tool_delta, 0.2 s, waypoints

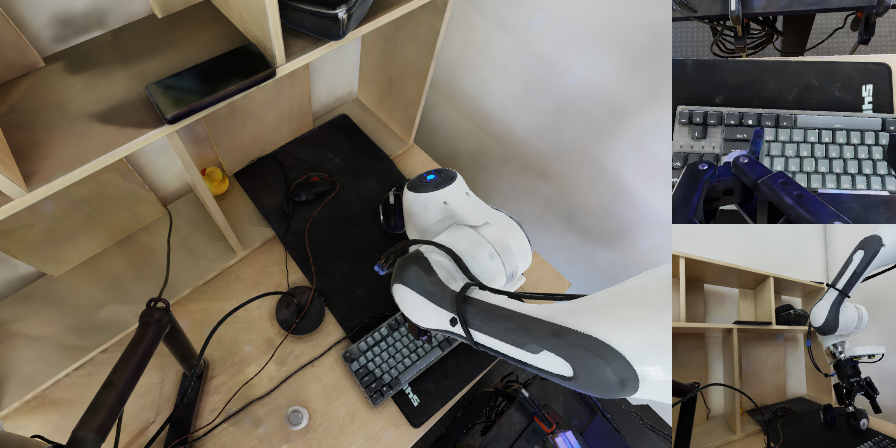R 217 708 141, 26 88 -39, -82 -1 -57, 88. Camera 885, 1 89 46, 100 -1 0

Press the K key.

done
